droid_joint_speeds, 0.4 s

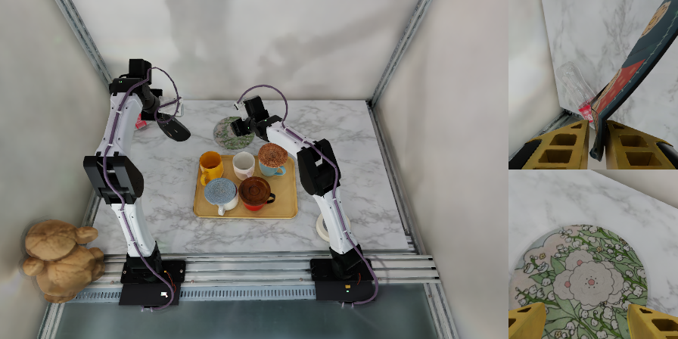R joints 32 136 112 -18 -2 -2, 548 26 94, 63 41 -66, 54 -84 0, 54. L joints 1 115 121 -65 -1 92, 492 304 226, 50 1 -87, -87 3 -50, 9. Camera -189 -13 951, 52 -1 -85, -1 -100 0

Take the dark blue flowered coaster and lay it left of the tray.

[0.00, 0.01, 0.00, 0.01, -0.01, -0.01, 0.41, 0.02, -0.41, -1.21, 0.83, -0.02, -0.01, 1.00]
